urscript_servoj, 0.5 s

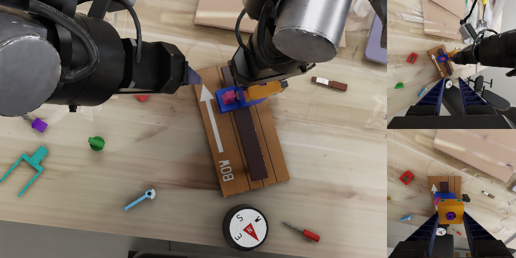R joints -89 -16 76 -73 -81 84 -34, 342 45 131, 1 -1 -100, 34 -94 1, 54. L joints 5 93 3 -130 114 47 63, 292 180 266, 23 -64 -74, -5 -76 65, 37. Camera 126 220 847, 17 -10 -98, 9 -99 12
servoj([-1.5559, -0.2870, 1.3229, -1.2690, -1.4208, 1.4658, -0.5896]) # right
rq_move(122) # right
servoj([0.0884, 1.6163, 0.0567, -2.2775, 1.9943, 0.8147, 1.0945]) # left
rq_move(163) # left

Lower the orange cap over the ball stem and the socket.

servoj([-1.5557, -0.2845, 1.3240, -1.2807, -1.4195, 1.4675, -0.5772]) # right
rq_move(222) # right
